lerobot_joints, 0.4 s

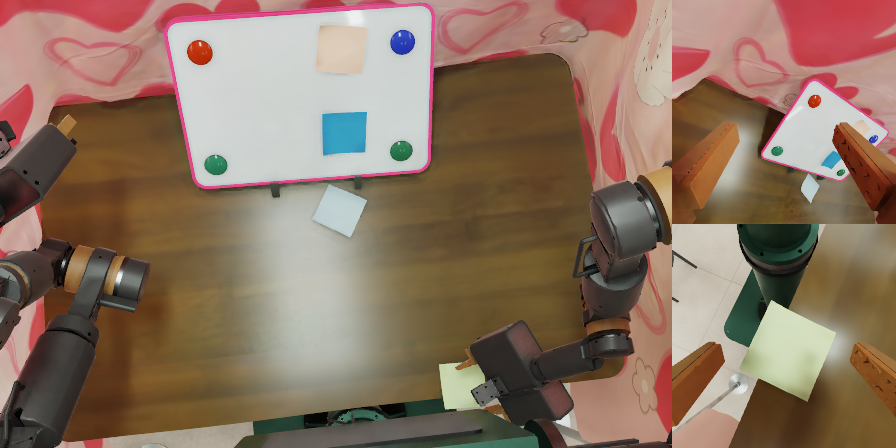R joints 23 106 82 133 -77 -44 -33, 94 -191 66, -19 47 -86, 92 39 1, 72. L joints -143 -99 111 -139 -6 143 -58, 480 346 372, 73 -19 -65, 21 -84 49, 53. Camera 199 24 1132, 17 -2 -98, -11 -99 0
{"right_j1.pos": 23.2, "right_j2.pos": 106.1, "right_j3.pos": 82.1, "right_j4.pos": 132.7, "right_j5.pos": -77.2, "right_j6.pos": -44.4, "right_j7.pos": -32.7, "right_grip.pos": 100, "left_j1.pos": -143.4, "left_j2.pos": -99.0, "left_j3.pos": 111.2, "left_j4.pos": -139.4, "left_j5.pos": -6.5, "left_j6.pos": 142.9, "left_j7.pos": -57.6, "left_grip.pos": 73}

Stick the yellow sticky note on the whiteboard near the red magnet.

{"right_j1.pos": 22.8, "right_j2.pos": 106.1, "right_j3.pos": 82.1, "right_j4.pos": 132.4, "right_j5.pos": -76.9, "right_j6.pos": -44.4, "right_j7.pos": -32.8, "right_grip.pos": 44, "left_j1.pos": -143.4, "left_j2.pos": -99.0, "left_j3.pos": 111.2, "left_j4.pos": -139.4, "left_j5.pos": -6.5, "left_j6.pos": 142.9, "left_j7.pos": -57.6, "left_grip.pos": 72}
